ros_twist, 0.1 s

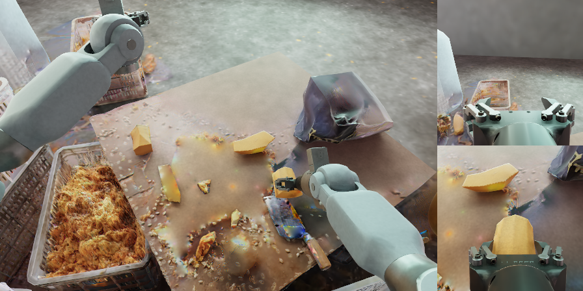R 743 -247 65, 51 25 -82, 33 -94 -8, 75. L 907 280 483, 86 41 -29, 43 -90 0, 93. Camera 187 -134 866, 63 13 -76, 20 -98 0

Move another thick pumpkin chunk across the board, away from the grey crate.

right_twist: {linear: {x: 0.046, y: -0.068, z: -0.015}, angular: {x: 0.03, y: 0.02, z: 0.17}}
right_gripper: {position: 0.035}
left_twist: {linear: {x: 0.000, y: 0.000, z: 0.000}, angular: {x: 0.00, y: 0.00, z: 0.00}}
left_gripper: {position: 0.094}
